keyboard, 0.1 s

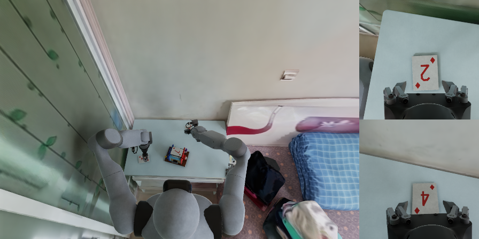R 65 1366 829, -16 80 58, 97 0 26, 76. L -282 1356 584, -11 99 -3, -17 1 99, 76. Camera 1396, -1 83 56, 100 2 0

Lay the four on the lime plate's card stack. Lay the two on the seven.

L> a3 f1 w1
